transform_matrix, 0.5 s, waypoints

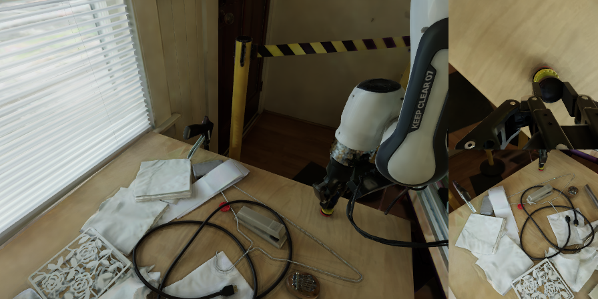R 307 -30 43, 0 0 -100, 79 61 0, 30. Camera 472 479 600, 19 -74 -64, -97 -26 1
matrix: -0.607 0.794 0.004 0.307 0.794 0.607 -0.002 -0.030 -0.005 0.002 -1.000 0.043; gripper: 0.030

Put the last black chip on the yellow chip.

matrix: -0.616 0.788 0.002 0.304 0.788 0.616 0.002 -0.029 0.000 0.003 -1.000 0.035; gripper: 0.000
